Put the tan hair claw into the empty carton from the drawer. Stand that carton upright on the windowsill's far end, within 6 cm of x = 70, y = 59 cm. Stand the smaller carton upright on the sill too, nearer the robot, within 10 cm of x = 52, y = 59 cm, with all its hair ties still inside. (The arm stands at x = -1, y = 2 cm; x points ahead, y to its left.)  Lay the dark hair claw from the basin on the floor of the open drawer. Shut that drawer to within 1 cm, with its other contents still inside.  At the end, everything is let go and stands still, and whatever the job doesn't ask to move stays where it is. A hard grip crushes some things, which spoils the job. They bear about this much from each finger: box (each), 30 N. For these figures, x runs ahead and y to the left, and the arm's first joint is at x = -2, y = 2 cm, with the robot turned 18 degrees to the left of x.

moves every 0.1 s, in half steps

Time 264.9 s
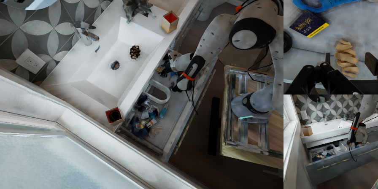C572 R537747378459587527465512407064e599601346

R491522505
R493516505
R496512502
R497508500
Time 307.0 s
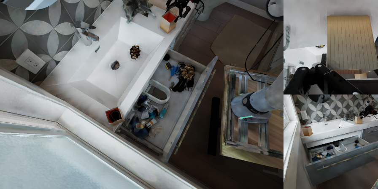C572 R544673423446567449569499427074e630586358

hold
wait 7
R496470492
R493440487
R491410480
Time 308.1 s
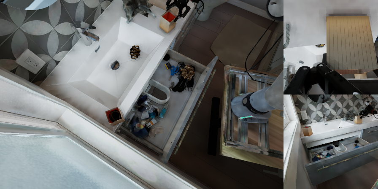C572 R543671423446567449569500428073e630585357

R491388475
R496406479
R500436484
R504468488
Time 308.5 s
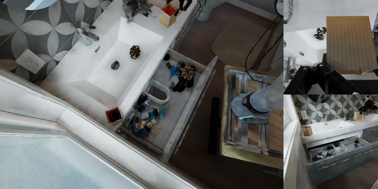C572 R542659421446568450569501428073e631581354

R506488489
R506494489
R506492492
R505490494
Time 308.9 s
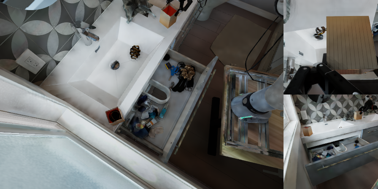C572 R542659421447568449569500428073e631580354

R504490495
R504490498
R503492500
R503494500
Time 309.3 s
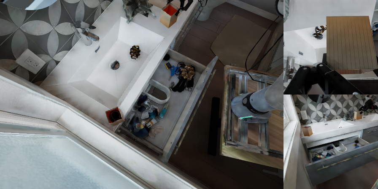C572 R543658420447567449569499427073e631580354

hold
hold
hold
R496500499
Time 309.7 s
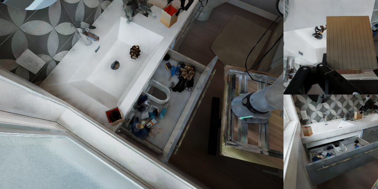C572 R543658420447567449569499427073e632580353

R496500499
R496500499
hold
hold
hold
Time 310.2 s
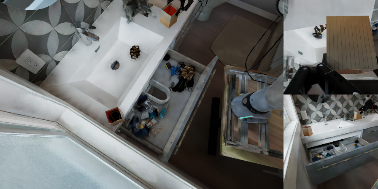C572 R543658420447567448569499427073e631579353

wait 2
R479474468
R458446434
R440424404
R431412387
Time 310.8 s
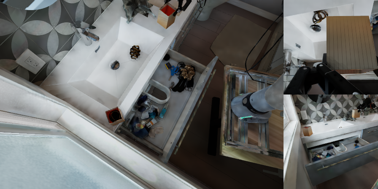C572 R536651412446565447569499428073e632575349

R439426390
R448444401
R457462415502502497500
R473480443
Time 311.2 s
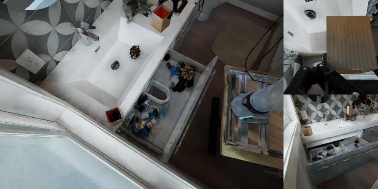C572 R527640396447566447570499429073e631568339

R468490447502502497500
R462492445501500498500
R451492433
R458492444
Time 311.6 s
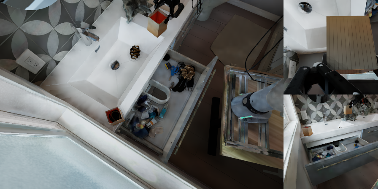C572 R522639387448566446571499430073e631566335

R456494442504500498500
R454494438504498498500
R449492432
R457494445
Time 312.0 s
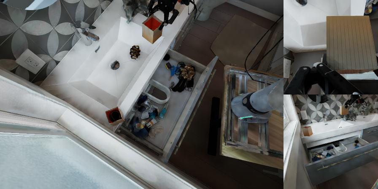C572 R515638376449566445573499431073e630564331

R455494444503500500500
R455494441503498500500
R450494435
R457496448
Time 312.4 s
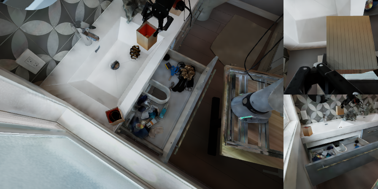C572 R508637366450566444574499433073e628563328

R455494444503500500500
R452494442503498500500
R447492435
R454494448
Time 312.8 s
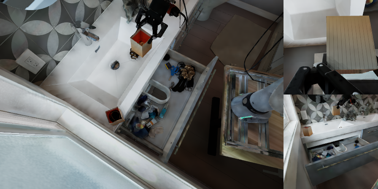C572 R501637357452567443575499434073e627563326

R452494444503500500500
R451492443503498500500
R444492435
R451492449
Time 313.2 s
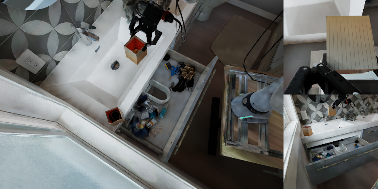C572 R495636346453567443577499436073e625563323

R448494446503498500500
R445494444
R439492439500498500500
R443494453
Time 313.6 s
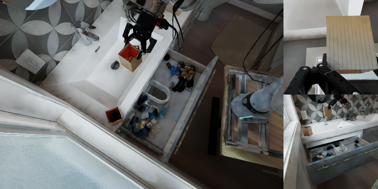C572 R490635336454567442578499437073e623563321

R439494452502496501500
R433496450
R425496443502496501500
R433500455
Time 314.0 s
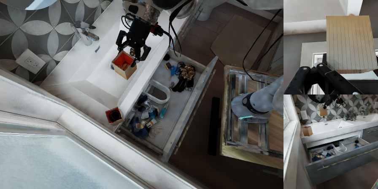C572 R483634326455567441579499439073e621564320

R430500453
R429502451503496500500
R425500443
R433502455
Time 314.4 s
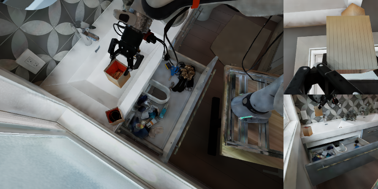C572 R476633316456566439580499440073e617566319

R430504453504496498500
R429504451504494498500
R422502444503494500500
R429504457
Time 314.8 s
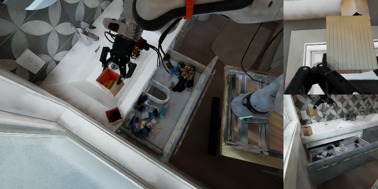C572 R470632306458566438582498442073e612568318

R428506453
R426506452506496499500
R421506442506496499500
R429506454
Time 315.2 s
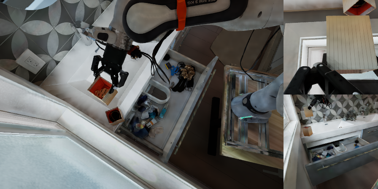C572 R463631296459566437583498444073e606572317

R424510450
R423512449
R416514441504498501500
R426514455
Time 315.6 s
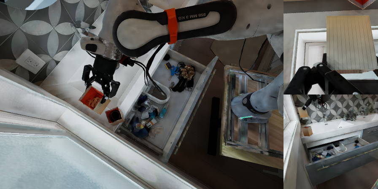C572 R456631287460566437584498445073e600577315

R423518452
R420520450
R413522442
R423520452
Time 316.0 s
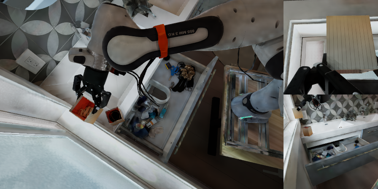C572 R450632279461566436584497446073e595582312

R425526456
R430528465506502502500
R434530471506502502500
R440530476507502501500
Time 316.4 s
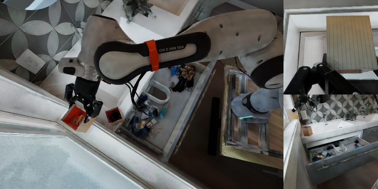C572 R442634270460565435584497446073e588590309

R448528479507502501500
R460526486507502501500
R469530494507500501500
R477532500508500499500
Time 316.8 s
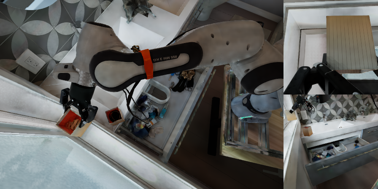C572 R438635267459565435584498445073e584596307

R480536502508500499500
R483538502508500499500
R484540500508500499500
R484538500508500499500
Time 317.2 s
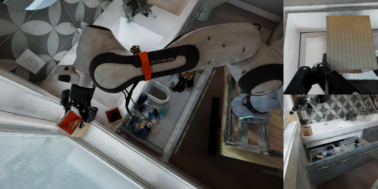C572 R438638267460565435584497445073e584598307

R483532502508500499500
R485526503510500500500
R483522505510500500500
R486520504510500500500
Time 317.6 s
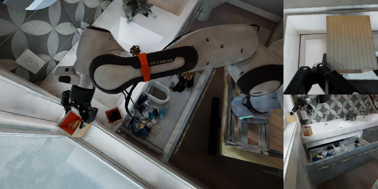C572 R437639267460565435584497445073e583599306

R486520504510500500500
R486522504510500500500
R488516503507500501500
R490506503
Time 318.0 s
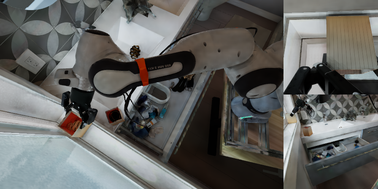C572 R437642267460567437584499446073e582600305

R495496503
R498496506
R499496504
R500496503
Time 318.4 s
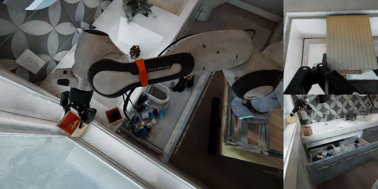C572 R435642267460567438584500445073e581602305

hold
hold
hold
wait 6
R503498500498500499516
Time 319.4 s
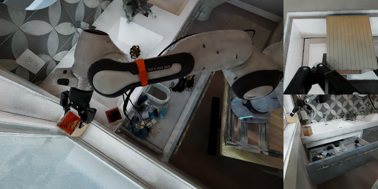C572 R435642267460567438584500445073e581602305

R503498500498500499516
R503498500500500500514
hold
hold
